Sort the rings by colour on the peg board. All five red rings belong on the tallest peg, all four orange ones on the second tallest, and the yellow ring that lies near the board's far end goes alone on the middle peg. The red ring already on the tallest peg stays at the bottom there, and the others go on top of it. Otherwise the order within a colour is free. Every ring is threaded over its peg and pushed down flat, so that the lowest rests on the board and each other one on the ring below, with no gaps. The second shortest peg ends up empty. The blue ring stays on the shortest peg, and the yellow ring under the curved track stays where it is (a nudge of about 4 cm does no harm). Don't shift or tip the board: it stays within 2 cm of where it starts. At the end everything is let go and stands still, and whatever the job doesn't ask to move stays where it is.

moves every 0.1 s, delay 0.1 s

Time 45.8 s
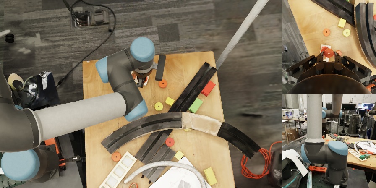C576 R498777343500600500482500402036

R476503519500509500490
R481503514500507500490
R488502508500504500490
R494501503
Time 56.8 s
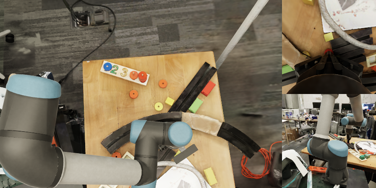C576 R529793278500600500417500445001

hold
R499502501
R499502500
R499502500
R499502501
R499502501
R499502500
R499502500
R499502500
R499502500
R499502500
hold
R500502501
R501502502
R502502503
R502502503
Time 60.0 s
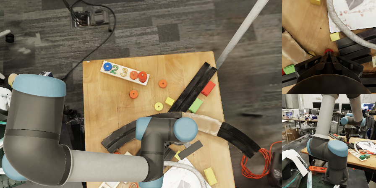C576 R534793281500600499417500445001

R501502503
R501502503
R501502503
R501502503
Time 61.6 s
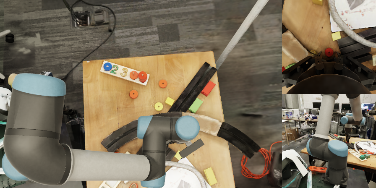C576 R535792283500600500416499445050

hold
R501505499
R500511498
R500511498
R499509499
R499507499
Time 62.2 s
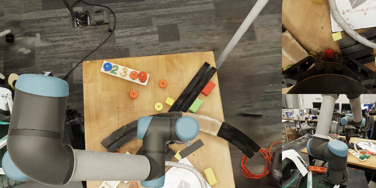C576 R535794282500600500417500445050

R498506499
R498505499
R498504499
R498504499
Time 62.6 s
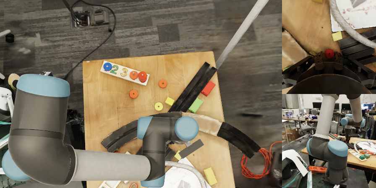C576 R535795282500600500417500445050

R498503499500500500460
R498503499500500500460
R499501499500500500460
R500500500500500501466
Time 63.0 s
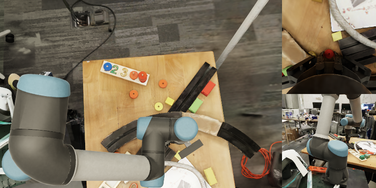C576 R535795282501600500417500445034

R499500500500500501466
R500499500500500500466
R500492499
R500485500
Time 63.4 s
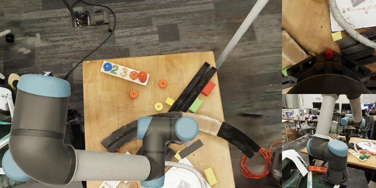C576 R535795282500600500417500445034

R500464500
R501447500
R495441512500492500490
R488447525500484500490
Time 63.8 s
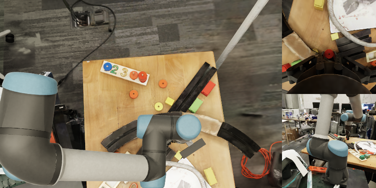C576 R534782283499600500417499444034

R490469522500486499490
R497485509500494499490
R501498500
R501498500
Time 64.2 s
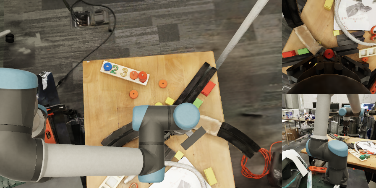C576 R531772288500600500425500434034

hold
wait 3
R496500515500496500490
R485504552500488500490
R466510597500476500490
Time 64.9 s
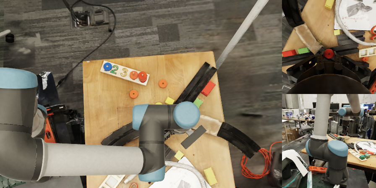C576 R531772292500600500427500432034

R444515627500468500490
R427517630500465500490
R425515610500470500490
R443512572500479501490
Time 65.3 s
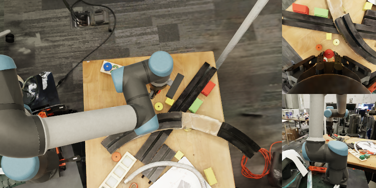C576 R510776334501600500458500409034

R471507532500490501490
R491505507
R498503499
R499503499
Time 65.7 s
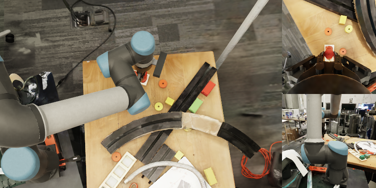C576 R499778347500600500470500404034

R499502499
R499502499
R499502499
hold
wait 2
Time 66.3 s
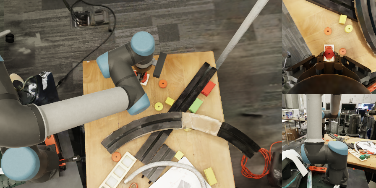C576 R499778347500600500470500404034

hold
R500502500
R500503500
R500503500
hold
R500502500
R500502500
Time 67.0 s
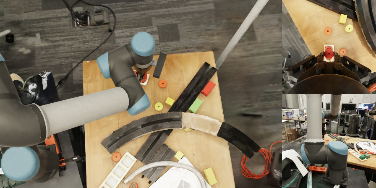C576 R499779347500600500470500404034

R500502500
R500502500
R500502500
R500502500
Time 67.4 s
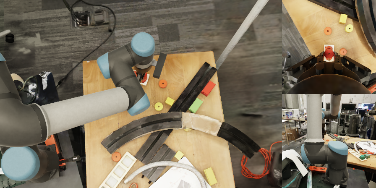C576 R499780347500600500470500404034

R500502500
R500502500
R500502500
R500502500
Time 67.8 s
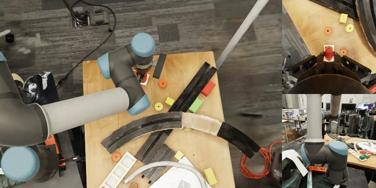C576 R499781347500600500470500404034

R500503500
R500503500
R500503500
R500503500
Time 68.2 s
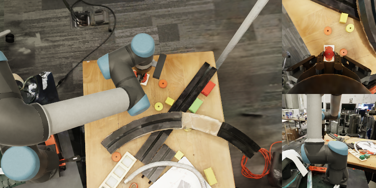C576 R499782347500600500470500404034

R500502500
hold
hold
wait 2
R500500500500500500516
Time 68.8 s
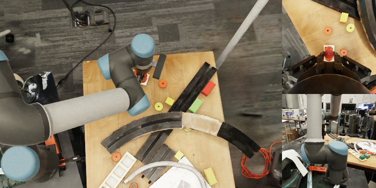C576 R499782347500600500470500404034

R500500500500500500516
R500500500500500500516
R500500500500500500510
R500495500
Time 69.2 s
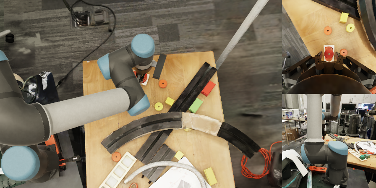C576 R499782347500600500470500404050

R500491500
R500488500
R501488501
R495476490500492499500
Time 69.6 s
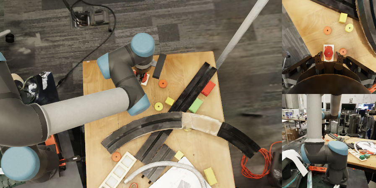C576 R499780346499600500470500404050

R490464478500484499500
R491470481500486499500
R497485492500495500500
R500497500
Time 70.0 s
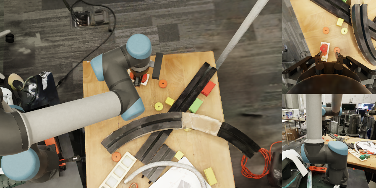C576 R496771341500600500484500401050

R501497500
R501498501
R501498501
R501498501
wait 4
R498503496500497499500
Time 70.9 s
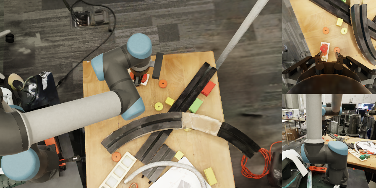C576 R496771341499600500483499401050

R495514488500490499500
R489526477500481500500
R485533470500476501500
R483531470500477500500
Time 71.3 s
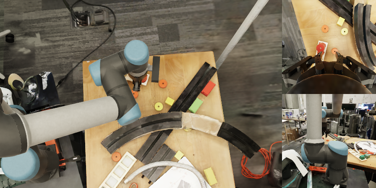C576 R494777336500600500499500400050

R487522479501484500500
R493511490500493500500
R498503497
hold
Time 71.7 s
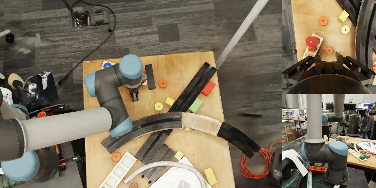C576 R490784329500600500517500401050

hold
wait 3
R500510499
R500527499
R500534499
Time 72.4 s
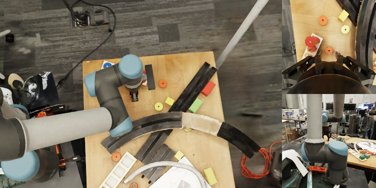C576 R490785329500600500516500401050

R499523499
R499507499
R499501500
hold
